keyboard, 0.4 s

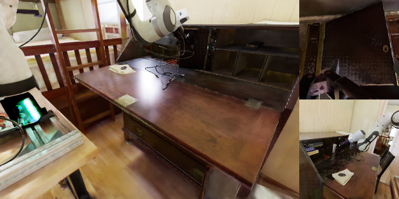R 209 141 886, 57 66 48, -64 0 77, 88. Camera 274, -1 48 88, 100 2 0

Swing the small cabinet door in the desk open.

> d2 f2 w18 q1 l1 x1
